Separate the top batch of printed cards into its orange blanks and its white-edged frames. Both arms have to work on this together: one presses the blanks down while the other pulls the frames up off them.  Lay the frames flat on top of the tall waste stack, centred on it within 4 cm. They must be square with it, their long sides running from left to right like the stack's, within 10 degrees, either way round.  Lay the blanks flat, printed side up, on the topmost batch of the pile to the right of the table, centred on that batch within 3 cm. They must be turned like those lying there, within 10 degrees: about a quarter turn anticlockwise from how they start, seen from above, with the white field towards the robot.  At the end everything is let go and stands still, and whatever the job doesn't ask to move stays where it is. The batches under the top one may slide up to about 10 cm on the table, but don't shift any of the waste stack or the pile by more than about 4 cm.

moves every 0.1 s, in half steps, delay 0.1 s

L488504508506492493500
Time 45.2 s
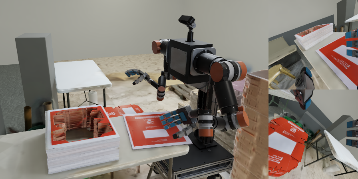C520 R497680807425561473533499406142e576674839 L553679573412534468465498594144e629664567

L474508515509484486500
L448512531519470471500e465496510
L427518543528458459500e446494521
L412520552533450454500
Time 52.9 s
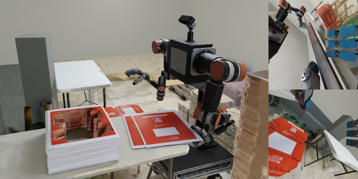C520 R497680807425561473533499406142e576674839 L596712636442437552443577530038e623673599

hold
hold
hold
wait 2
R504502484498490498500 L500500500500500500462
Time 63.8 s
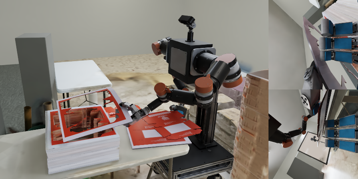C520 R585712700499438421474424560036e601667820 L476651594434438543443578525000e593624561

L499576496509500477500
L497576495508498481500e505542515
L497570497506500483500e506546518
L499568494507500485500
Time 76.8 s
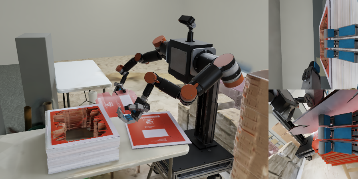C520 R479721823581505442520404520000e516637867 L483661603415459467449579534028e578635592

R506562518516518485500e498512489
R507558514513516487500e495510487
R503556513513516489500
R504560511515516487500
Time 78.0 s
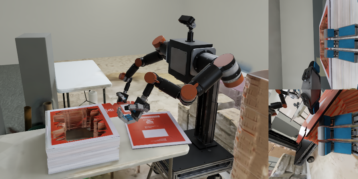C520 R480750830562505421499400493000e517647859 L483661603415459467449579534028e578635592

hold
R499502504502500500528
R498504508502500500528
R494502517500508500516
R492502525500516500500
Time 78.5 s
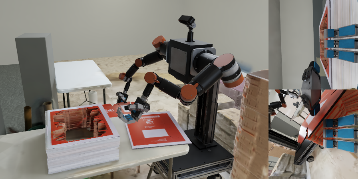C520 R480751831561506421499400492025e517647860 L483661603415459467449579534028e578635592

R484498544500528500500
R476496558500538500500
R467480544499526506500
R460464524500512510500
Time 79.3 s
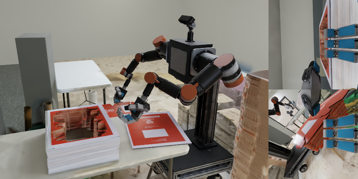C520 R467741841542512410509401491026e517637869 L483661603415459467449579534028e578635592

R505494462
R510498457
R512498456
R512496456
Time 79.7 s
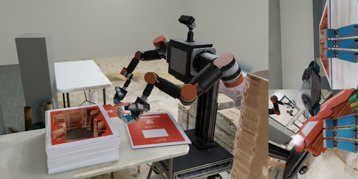C520 R468740833542512410510401491026e517633872 L483661603415459467449579534028e578635592

R514496458
R513498460
R508492483498504500500
R502486509498506500500
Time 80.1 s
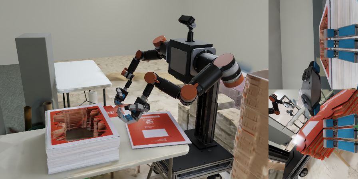C520 R471739825542512410510401491026e519631875 L483661603415459467449579534028e578635592

R498472536500512500500
R498460555500520500500
R497464549500518502500e542472542
R500474537500512500500
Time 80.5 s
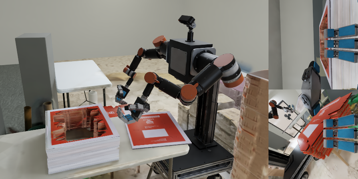C520 R470733833533512406509401491026e524627881 L483661603415459467449579534028e578635592

R500488518
R499496504
hold
hold
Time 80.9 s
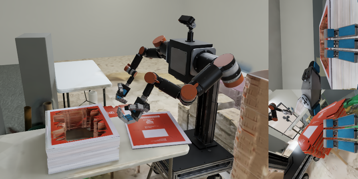C520 R471731836529512405508401490026e527625884 L483661603415459467449579534028e578635592

hold
hold
hold
hold
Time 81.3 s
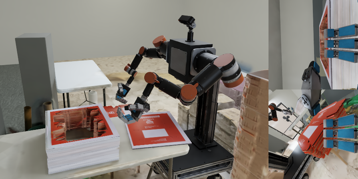C520 R471731836529512405508401490026e527625884 L483661603415459467449579534028e578635592

hold
hold
hold
hold
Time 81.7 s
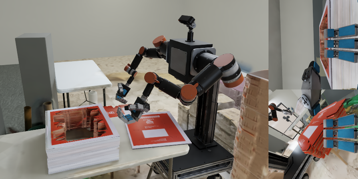C520 R471731836529512405508401490026e527625884 L483661603415459467449579534028e578635592

hold
hold
hold
hold
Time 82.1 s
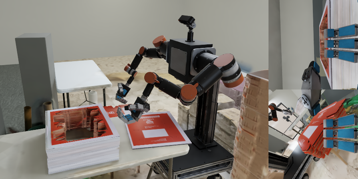C520 R471731836529512405508401490026e527625884 L483661603415459467449579534028e578635592

done
